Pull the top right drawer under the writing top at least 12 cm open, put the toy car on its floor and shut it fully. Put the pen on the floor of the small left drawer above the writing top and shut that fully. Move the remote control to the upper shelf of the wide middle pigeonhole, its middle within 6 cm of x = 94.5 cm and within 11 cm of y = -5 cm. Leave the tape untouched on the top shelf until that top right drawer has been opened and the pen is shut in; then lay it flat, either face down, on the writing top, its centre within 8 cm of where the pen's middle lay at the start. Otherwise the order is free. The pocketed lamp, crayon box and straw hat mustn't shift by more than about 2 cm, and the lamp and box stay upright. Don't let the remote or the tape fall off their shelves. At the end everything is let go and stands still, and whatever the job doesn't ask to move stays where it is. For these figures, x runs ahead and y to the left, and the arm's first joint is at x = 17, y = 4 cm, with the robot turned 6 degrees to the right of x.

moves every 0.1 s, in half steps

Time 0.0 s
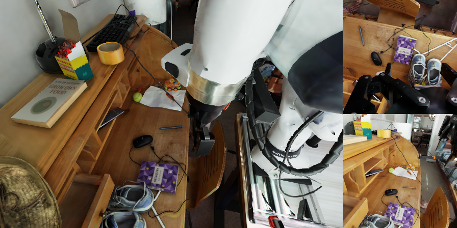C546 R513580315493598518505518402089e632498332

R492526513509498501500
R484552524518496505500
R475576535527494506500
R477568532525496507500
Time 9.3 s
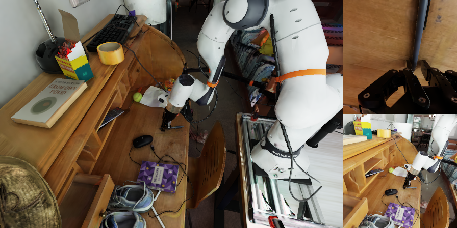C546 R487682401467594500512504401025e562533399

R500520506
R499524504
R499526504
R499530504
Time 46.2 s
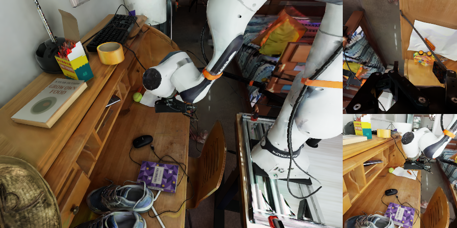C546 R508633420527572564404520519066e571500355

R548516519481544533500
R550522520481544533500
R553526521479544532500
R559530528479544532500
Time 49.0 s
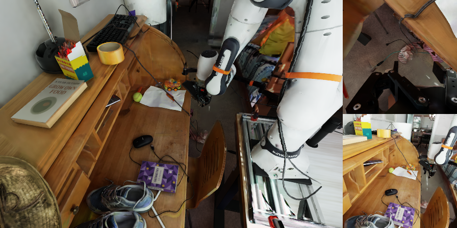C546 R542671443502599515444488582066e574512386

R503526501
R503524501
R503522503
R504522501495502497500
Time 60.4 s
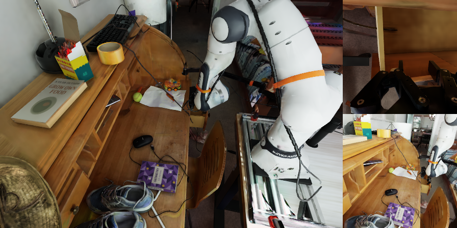C546 R555698455507597523508476597051e556538398

R594506492497502476500
R600506492496502474500
R584506493495502478500
R594506492494502475500
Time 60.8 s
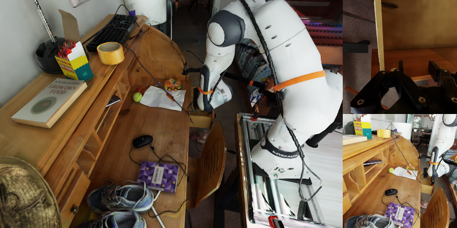C546 R565698454517596522507477597051e553538395

R601506489494500473500
R586506492495500477500
R573508494496500480500
R561508495497500484500
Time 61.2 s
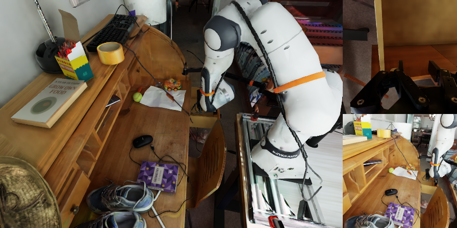C546 R574698453526595520505478597051e549539393

R521480487496500489500
R485454478496498493500
R442426464
R408406453496498501500e475418388
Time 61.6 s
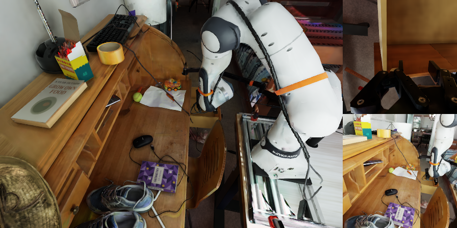C546 R572693451529594520503478598051e546536386

R383398442495498504500
R373400435494496506500
R389416440494496506500
R409428451495498506500
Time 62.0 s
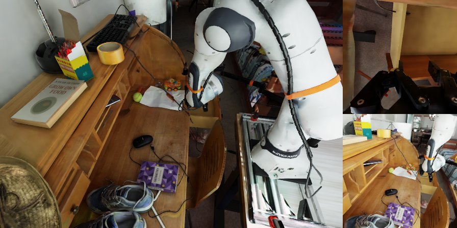C546 R552680443527594519499480598051e542526368

R427438462495500504500
R452454475
R436444476497502503500
R416428474497500505500
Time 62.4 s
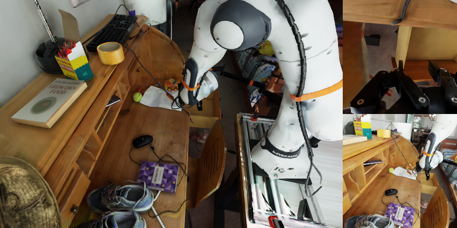C546 R542673438525595518498482598051e544520359

R395406474496498508500
R381392474496498508500
R381382483494498508500
R388376491494498508500
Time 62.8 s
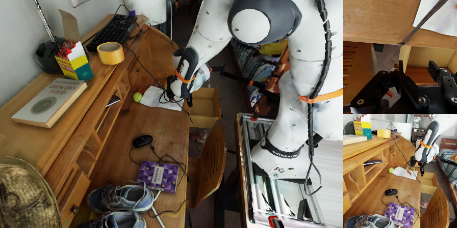C546 R525659433520597516495485599051e550513351

R399378511496500508500
R405380526496500508500
R419394557497502505538
R429404581497504503538
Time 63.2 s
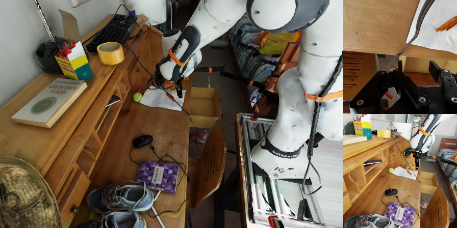C546 R510643435515598512495488599059e556507350

R450430600497504499535
R464452612499504496525
R473472613498504494515
R477494614498504492506
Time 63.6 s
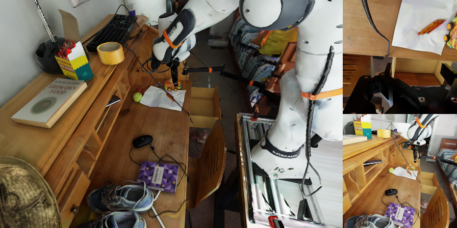C546 R506633448514599510498491600089e555509355

R478508616500504492500
R478516618500504492500
R482518596500502492500
R481526594500502492500
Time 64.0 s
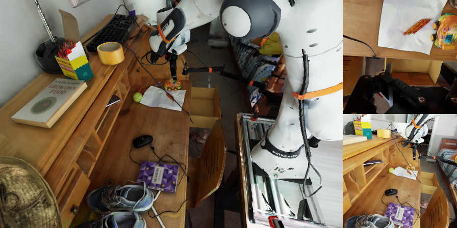C546 R505633461516598508500492600089e549516363

R478530597500502492500
R477534606498502494500
R480532590498502494500
R480544590500502494500
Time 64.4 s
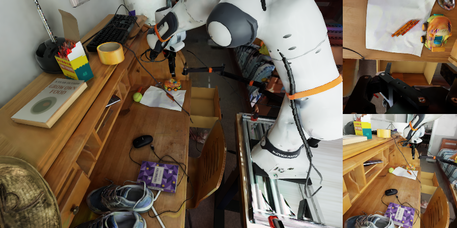C546 R504636473517598507501493600089e545524370

R476552591500504494500
R472558592500504494500
R475554581498502494500
R478556572
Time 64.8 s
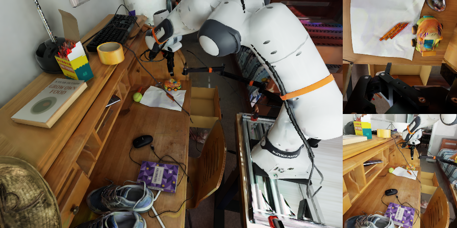C546 R502642482519598506503493600089e542534378

R477556562501502496500
R479552553
R478546545
R483540539
